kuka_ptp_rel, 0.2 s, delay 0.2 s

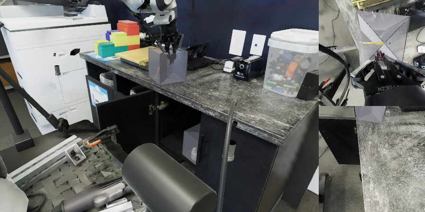R joints 27 57 -8 -55 4 124 128, 778 318 140, 21 4 -98, 94 -28 19, 28. Camera 87 -401 401, 57 67 -48, 76 -65 0

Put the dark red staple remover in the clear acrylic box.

PTP_REL {A1 0.02, A2 0.16, A3 -0.06, A4 0.25, A5 -0.07, A6 -0.07, A7 0.01}
GRIP(54.7)
